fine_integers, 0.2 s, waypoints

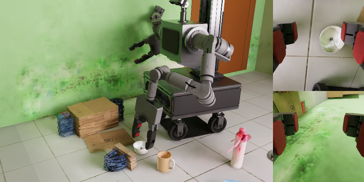R 182 -506 473, 92 -2 -38, 38 -2 92, 106. L 403 297 130, 9 -18 -98, 29 -94 20, 106. Camera 933 1683 994, -32 -89 -34, -94 34 0
18228,-50584,47251,15181,14617,9945,10600,40275,29736,12982,29117,4502,974,10600

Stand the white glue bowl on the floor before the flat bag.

18228,-50583,47252,15178,14619,9943,10600,35811,25111,7035,28414,4427,774,10600
